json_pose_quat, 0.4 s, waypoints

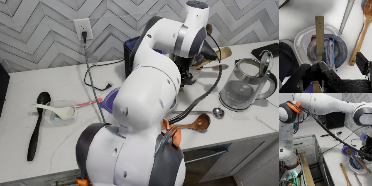R 503 -387 212, -1 0 -100, -100 6 1, 55. Camera -1 -39 865, 59 -20 -78, -31 -95 0
{"arm": {"position": [0.503, -0.387, 0.212], "rotation": [0.002, 0.687, -0.727, -0.002], "gripper": 0.055}}

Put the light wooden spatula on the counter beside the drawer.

{"arm": {"position": [0.528, -0.415, 0.135], "rotation": [-0.083, 0.691, -0.716, -0.061]}}
